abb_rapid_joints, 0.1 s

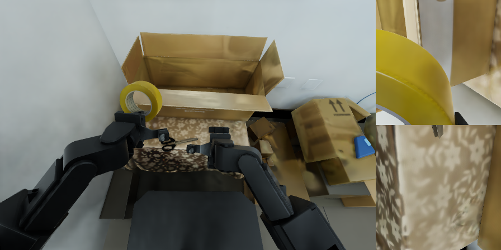R joints 1 7 28 -109 32 57 64, 433 -70 117, 54 0 -84, 84 -2 54, 94. L joints 1 -32 -24 129 -33 -47 -50, 468 179 252, 84 -7 -53, -53 7 -85, 24. Torso joints 160. Base. Camera 214 26 653, 49 1 -87, 1 -100 -1
T_ROB_R: MoveAbsJ [0.7,7.3,27.7,-109.1,31.8,56.6,63.9], vmax, fine, tool0;
T_ROB_R: g_MoveTo 94.0;
T_ROB_L: MoveAbsJ [0.6,-32.1,-24.1,129.3,-32.8,-47.0,-50.5], vmax, fine, tool0;
T_ROB_L: g_MoveTo 24.4;
Set_torso [160.0];
Set_base [0.0,0.0,0.0];

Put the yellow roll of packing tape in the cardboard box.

T_ROB_R: g_MoveTo 94.8;
T_ROB_L: MoveAbsJ [7.4,-29.6,-22.6,127.6,-27.6,-52.1,-53.4], vmax, fine, tool0;
T_ROB_L: g_MoveTo 0.0;
